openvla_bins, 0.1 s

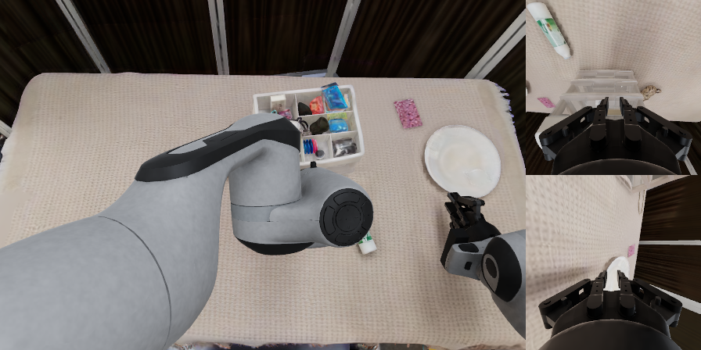R 446 66 824, -1 -56 83, -5 -83 -56, 22. L 72 12 735, -8 -12 99, -99 11 -7, 24. Camera 860, 2 -35 -94

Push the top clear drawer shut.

131 130 132 129 130 130 66 128 128 128 127 128 127 73
